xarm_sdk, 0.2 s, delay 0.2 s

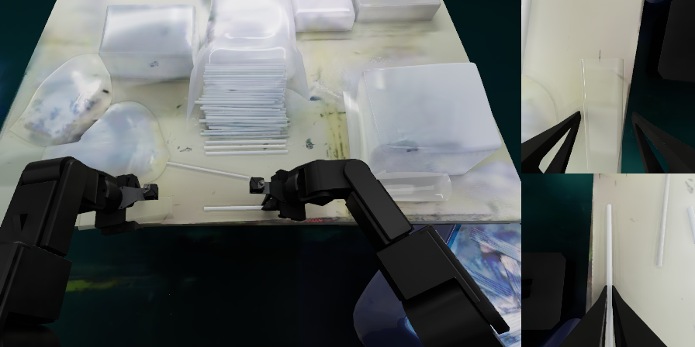R 558 96 627, 0 57 -82, 100 1 1, 6. L 551 387 623, 7 -27 -96, -99 -10 -4, 74. Camera 331 123 1280, 43 -2 -90, -2 -100 2
right.set_servo_cartesian([557.9, 95.5, 627.3, 179.6, -34.8, 90.9])
right.set_gripper_position(53)
left.set_servo_cartesian([550.7, 387.0, 623.1, -177.5, -15.8, -84.7])
left.set_gripper_position(628)

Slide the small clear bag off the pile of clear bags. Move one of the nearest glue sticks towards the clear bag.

right.set_servo_cartesian([557.4, 95.5, 627.2, 179.6, -34.8, 91.0])
right.set_gripper_position(0)
left.set_servo_cartesian([552.1, 385.7, 650.2, -177.2, -15.7, -85.2])
left.set_gripper_position(632)
